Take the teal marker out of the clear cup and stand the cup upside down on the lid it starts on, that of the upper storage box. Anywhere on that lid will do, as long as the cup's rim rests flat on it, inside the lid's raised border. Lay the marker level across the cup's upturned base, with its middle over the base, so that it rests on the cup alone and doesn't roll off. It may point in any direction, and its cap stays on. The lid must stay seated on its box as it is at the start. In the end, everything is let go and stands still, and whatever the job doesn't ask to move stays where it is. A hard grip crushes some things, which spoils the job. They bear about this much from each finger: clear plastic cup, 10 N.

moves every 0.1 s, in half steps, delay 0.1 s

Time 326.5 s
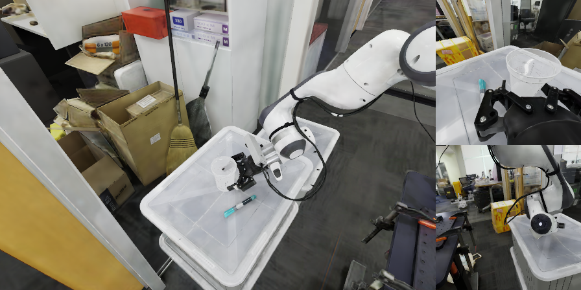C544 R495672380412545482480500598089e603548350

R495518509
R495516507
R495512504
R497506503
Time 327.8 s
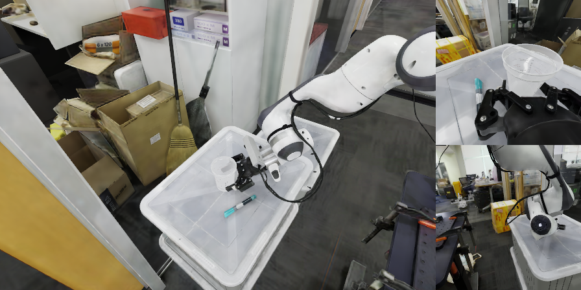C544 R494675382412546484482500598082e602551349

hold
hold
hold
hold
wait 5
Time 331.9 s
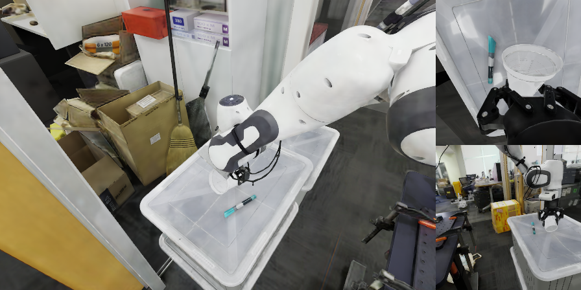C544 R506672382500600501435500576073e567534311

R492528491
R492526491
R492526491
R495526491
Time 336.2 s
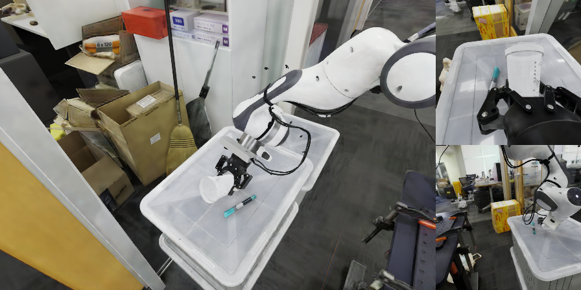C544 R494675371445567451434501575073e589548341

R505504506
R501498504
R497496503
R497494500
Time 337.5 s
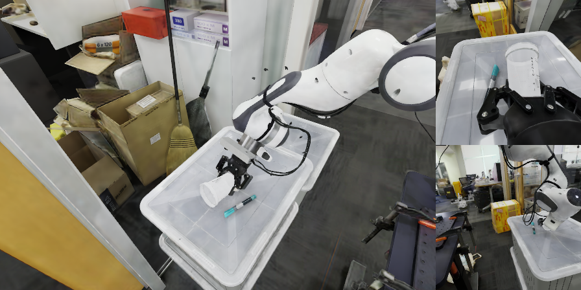C544 R495676372445569452434500575073e588548340

R521458522532490466500
R525454518535488458500
R531456516538488455500
R537464516540490454500
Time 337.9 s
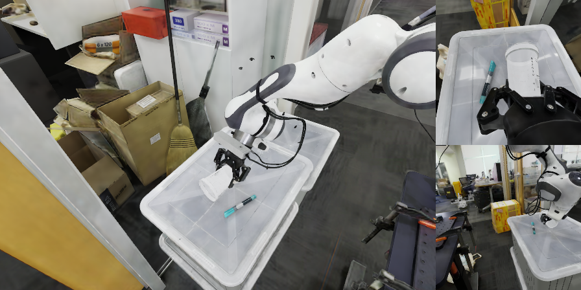C544 R495671378457582462431497573073e584541335

R542470517540490454500
R545474517538490455500
R545476520538490455500
R544478521539490457500
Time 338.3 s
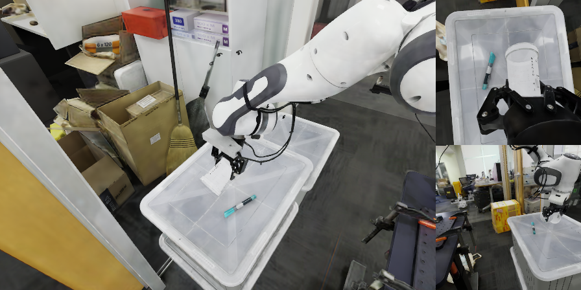C544 R497665382477595478427498568073e576533325

R542482522541490458500
R539486522541490458500
R538492521542490460500
R538496523543490461500
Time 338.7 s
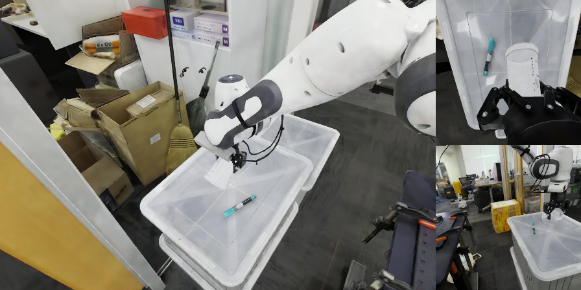C544 R501660387497600498423499564073e570530315

R536502525543490461500
R534508529546490462500
R533514530546488462500
R531516531546488462500
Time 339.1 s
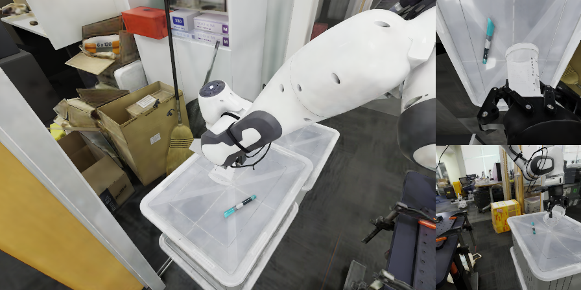C544 R504657390514597520421498561073e565531304

R530520533546488462500
R529520535548488460500
R525524536549488462500
R522526536549488462500
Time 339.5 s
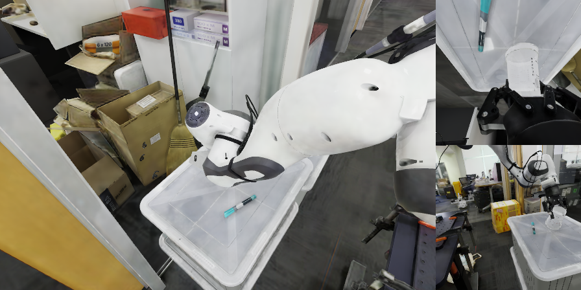C544 R507656394527587542418498557073e560538294

R519530536547488463500
R518532534544488466500
R513530528532492473500
R512532524523494478500
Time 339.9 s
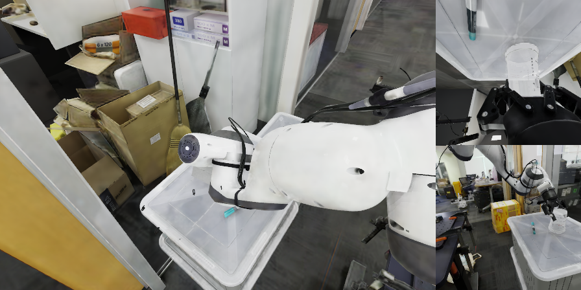C544 R509657398536571561415498553073e558549286

R509532521516494482500
R508528519511496485500
R509530514508496488500e505530527
R509534511507498489500e504524530
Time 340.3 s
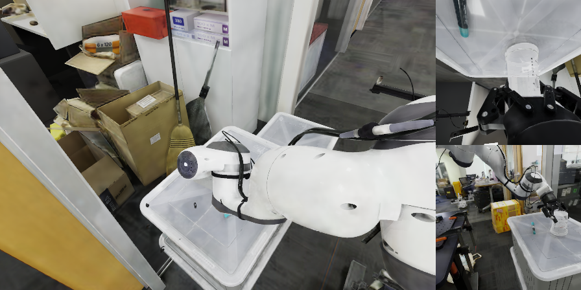C544 R509658400538564567414498551073e558555284

R511538507502498490500
R509538505499500493500
R508534504498500494500
R510530502498500494500
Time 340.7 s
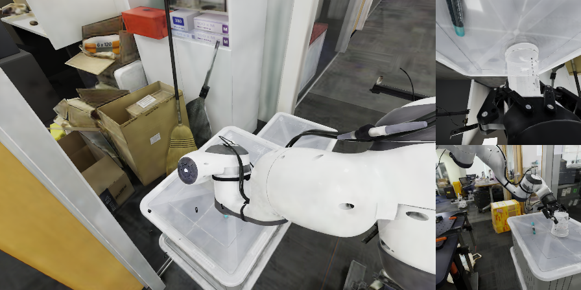C544 R509659401538561569413497550073e558556285

R508530501496500493500
R510530499496500493500
R510530499496500493500
R508526501
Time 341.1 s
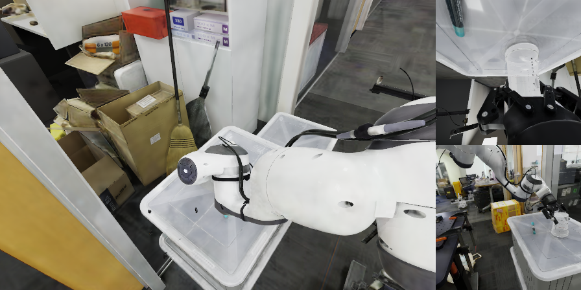C544 R510660400539561569413499550073e558557286

R505518503
R501510502
hold
hold
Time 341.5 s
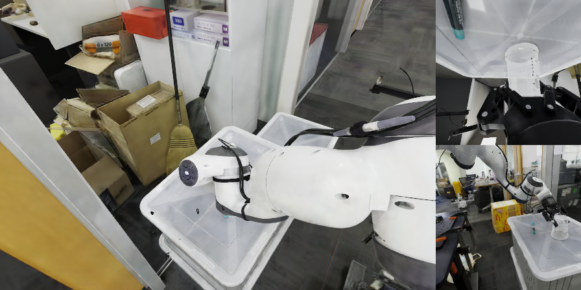C544 R511663401540561568413501550073e559558288

R500498497
hold
hold
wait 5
R503498497500500500516
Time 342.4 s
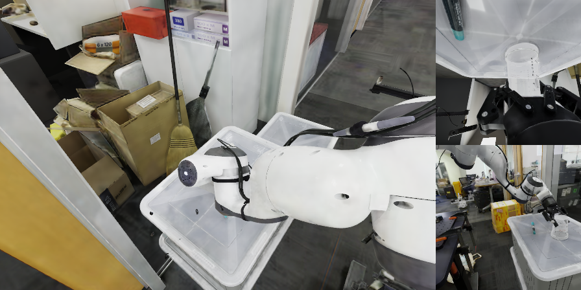C544 R510663401540561569413501550073e559559289

R503498497500500500516
R502498499500500500514
hold
hold
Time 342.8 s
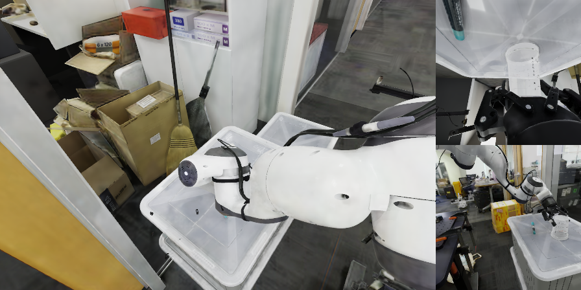C544 R510664401540561568413501550089e559558288

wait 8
R490484482
R481468464
R474458446497502503500
R475452435495504504500
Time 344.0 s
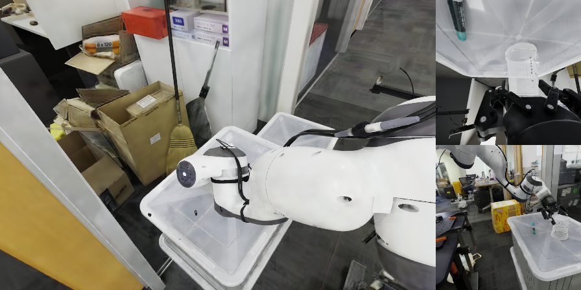C544 R508661399539561569413500549089e558557287

R488456432486512512500
R501464432478516518500
R515476430466522525500
R520482427460524530500
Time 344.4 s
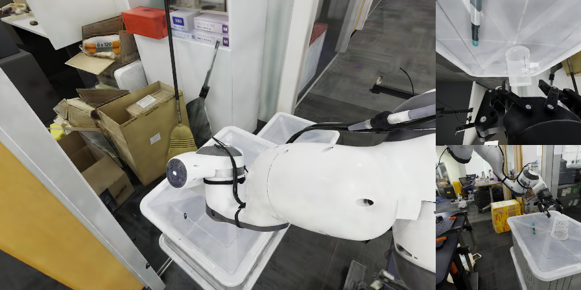C544 R505655390538565566415497552089e558549282

R518486425456524534500
R516488422453524537500
R514492420451522538500
R514496420452522540500
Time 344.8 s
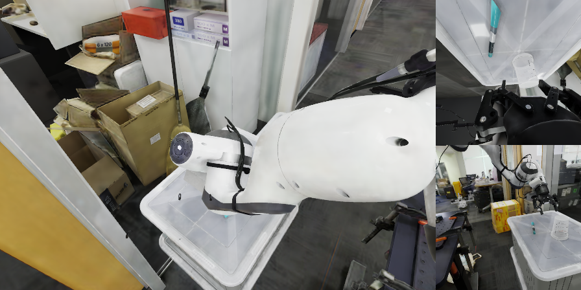C544 R507652381534580549423494564089e559535282

R513506419452522540500
R515516418454522541500
R513524422457520539500
R512524430461516535500
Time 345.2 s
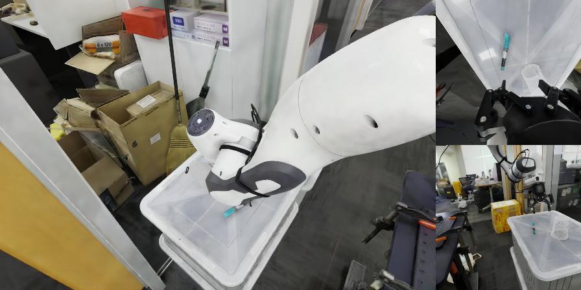C544 R509654369523594527432495574089e563522286

R510520443467514530500
R505510465478510521500
R502506475481508518500
R499504480484508518500
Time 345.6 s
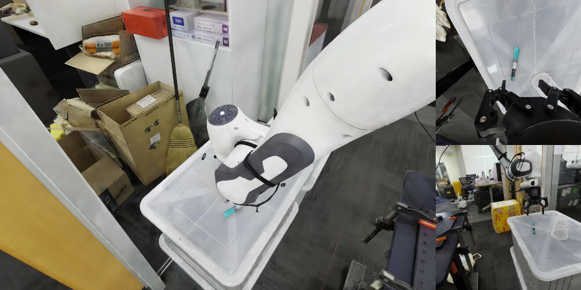C544 R511658360513598512438498579089e567516292

R497506481486508517500
R501506486487506516500
R501504489487506513500
R501504492487506513500
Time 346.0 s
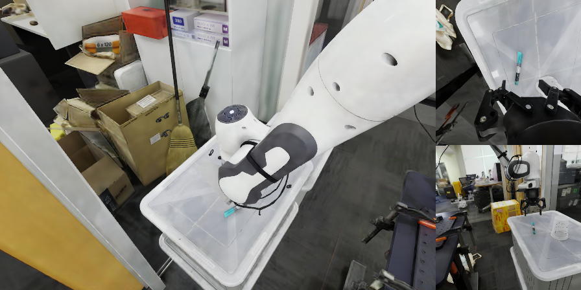C544 R512660356507600506441499581089e568514294

R499504493487506513500
R499502496490506513500
R498500501493504511500
R498498507495502509500
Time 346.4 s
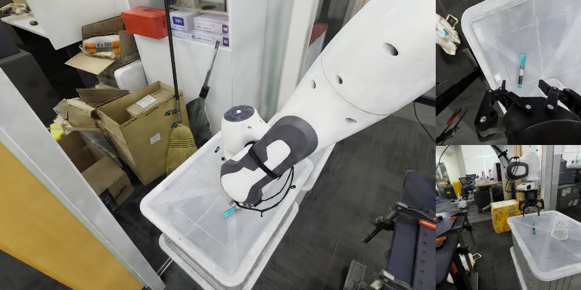C544 R512661354504600502443501582089e569513297

R496496508495502507500
R498496510497502505500
R496496511497502505500
R498496510
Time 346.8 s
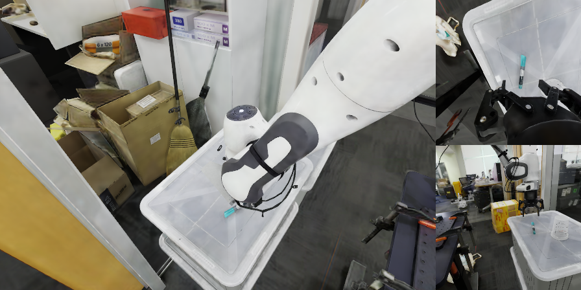C544 R512661353502600501444501583089e570513298

R498498507
R498500504
hold
hold
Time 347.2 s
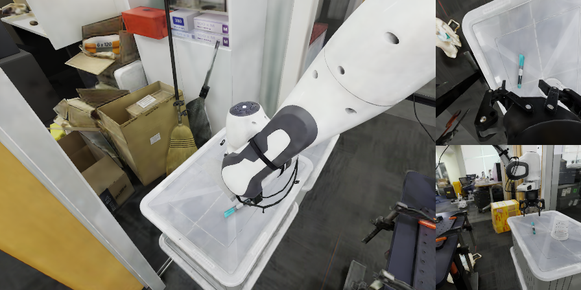C544 R512661355501600500444501583089e570512299

hold
hold
hold
hold
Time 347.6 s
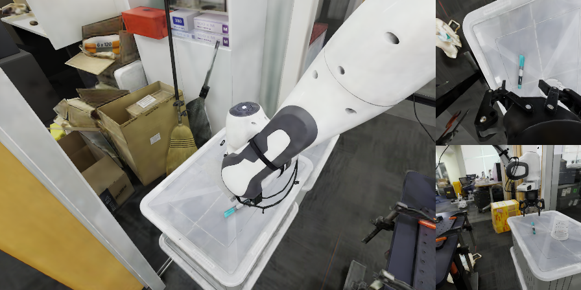C544 R512661354500600499444501583089e570512299

R496530508500504500460
R496556514500506500460
R494576518502508499460
R491570518502508499463
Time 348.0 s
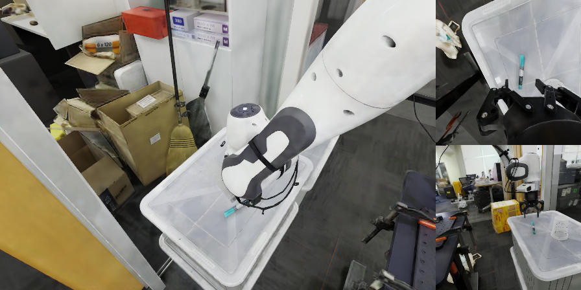C544 R512663354500600499445501584071e570514299

R487570519502506499472
R484562516501506502482
R483556514501506502492
R485552513
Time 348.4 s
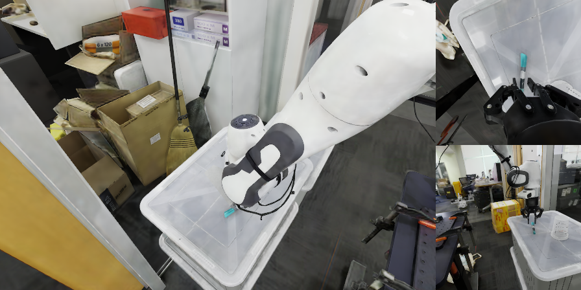C544 R513671355501600499447501585038e567520301

R485546513
R485540510
R485536510
R486536509
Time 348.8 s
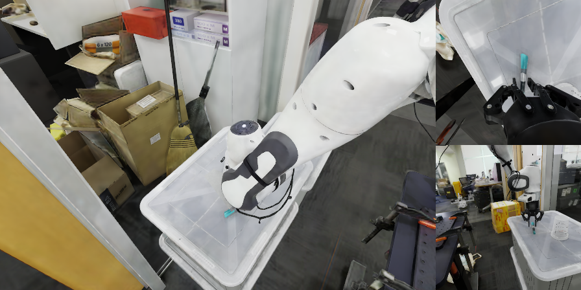C544 R512676356501600500447501585039e566524302

R488536507
R489534509
R491528508
R491522508
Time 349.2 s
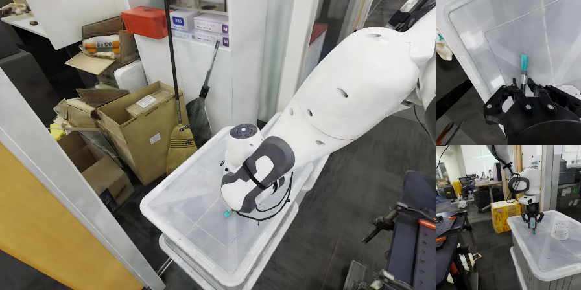C544 R512678356501600500447501585039e566526303

R489518506
R489516506
R489516506
R492514506
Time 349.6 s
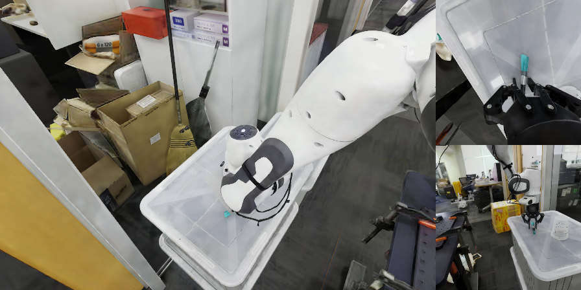C544 R512679356500600500447500585039e565528303

R495512504
R497506503
hold
hold
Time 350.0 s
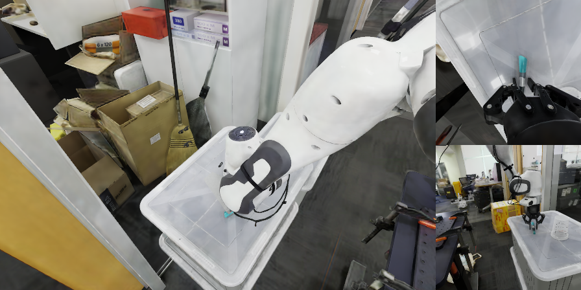C544 R510681357500600500449500586039e565529304

hold
R503502497
R503502497
R503502497
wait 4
R503502497499500498462
R503502497499500498462
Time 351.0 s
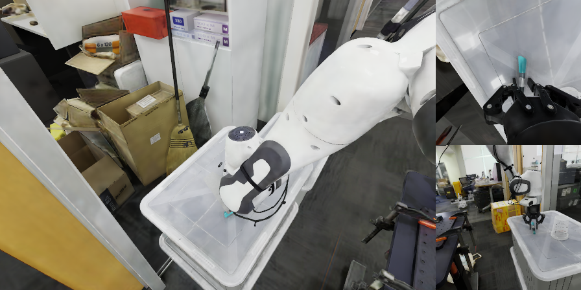C544 R510681357500600500449500586037e565529304

R503500500500500500465
R503502503502500499475
R504502505502500499485
R504502505502500499486
